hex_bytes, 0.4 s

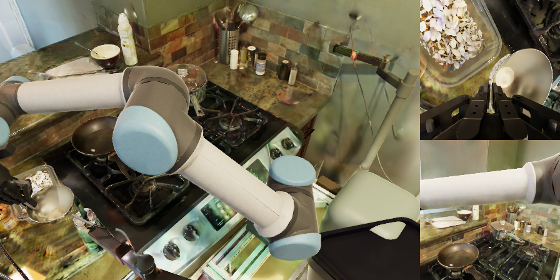R -493 715 493, 37 93 1, 93 -37 4, 5. Camera 1052, 0 69 72, 100 0 0

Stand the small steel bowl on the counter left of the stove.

6C879186F7D77F2827FFF
